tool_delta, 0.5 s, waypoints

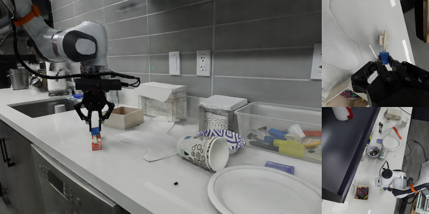R -238 233 719, -7 100 -3, -94 -8 -33, 28. Camera 288, -1 22 97, 100 3 0

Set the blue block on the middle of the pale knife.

R506504499500500501472
